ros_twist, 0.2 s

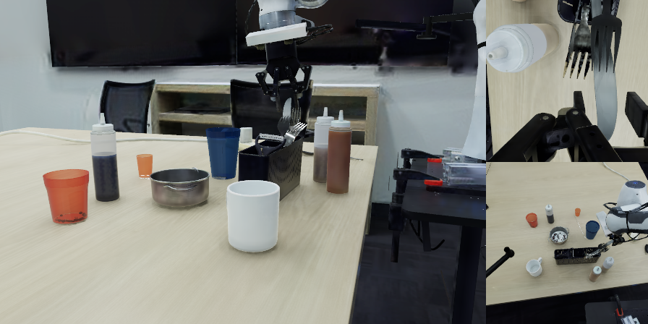R 467 150 172, -15 2 -99, 98 14 -15, 40. Camera 144 1145 257, 40 -89 -21, -91 -41 0

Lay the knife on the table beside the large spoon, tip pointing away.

twist: {linear: {x: -0.001, y: 0.003, z: 0.003}, angular: {x: -0.01, y: 0.02, z: 0.01}}
gripper: {position: 0.036}
